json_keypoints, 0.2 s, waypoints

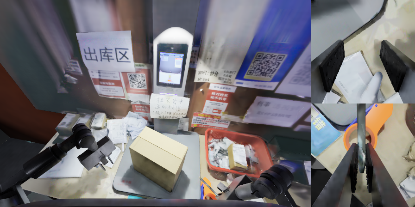R 271 -302 126, 18 10 -98, 63 -77 3, 8. L 434 271 96, -4 -18 -98, -70 71 -10, 43. Base. Camera 61 1 924, 73 0 -68, 1 -100 0
{"right": {"points": [250.2, -313.7, 243.5, 262.5, -290.8, 125.6, 280.0, -312.3, 126.5]}, "left": {"points": [439.0, 292.4, 214.5, 411.9, 293.7, 93.4, 456.4, 249.0, 99.5]}, "base": [0.0, 0.0, 0.000]}

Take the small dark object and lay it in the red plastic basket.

{"right": {"points": [269.9, -367.2, 249.3, 284.7, -345.6, 131.8, 295.9, -362.2, 131.9]}, "left": {"points": [449.9, 316.4, 215.8, 424.9, 324.3, 93.7, 468.3, 270.8, 101.0]}}
